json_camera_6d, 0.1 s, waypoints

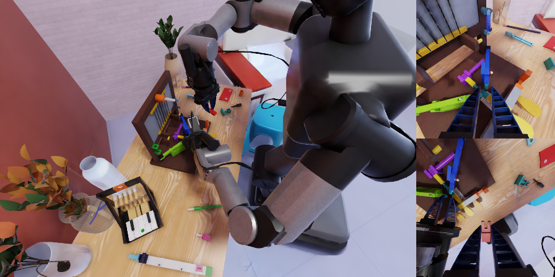R 12 -130 782, 15 54 83, 71 -64 29, 17. L -83 -21 850, -34 -31 89, 91 -36 23, 20. Camera 796, -1 -56 -83
{"right": {"position": [0.012, -0.130, 0.782], "rotation": [-0.687, -0.543, 0.483, 0.710, -0.641, 0.291], "gripper": 0.017}, "left": {"position": [-0.083, -0.021, 0.850], "rotation": [-0.248, -0.882, -0.401, 0.906, -0.357, 0.226], "gripper": 0.020}}

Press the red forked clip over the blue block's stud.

{"right": {"position": [0.008, -0.135, 0.770], "rotation": [-0.686, -0.543, 0.484, 0.712, -0.637, 0.294], "gripper": 0.000}, "left": {"position": [-0.083, -0.021, 0.850], "rotation": [-0.250, -0.882, -0.400, 0.906, -0.359, 0.226], "gripper": 0.020}}
